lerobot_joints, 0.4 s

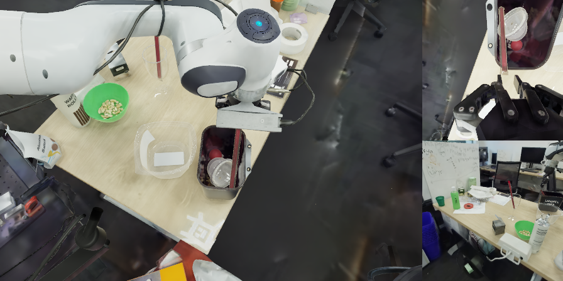R joints -35 58 1 -51 6 111 -74, 678 -434 219, 10 7 -99, -58 81 0, 30. Camera 331 -630 845, 34 30 -89, 67 -75 1
{"j1.pos": -35.3, "j2.pos": 58.2, "j3.pos": 1.4, "j4.pos": -50.8, "j5.pos": 6.3, "j6.pos": 111.3, "j7.pos": -73.9, "grip.pos": 33}

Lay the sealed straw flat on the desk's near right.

{"j1.pos": -35.0, "j2.pos": 59.9, "j3.pos": 0.8, "j4.pos": -47.5, "j5.pos": 5.9, "j6.pos": 108.9, "j7.pos": -74.5, "grip.pos": 33}
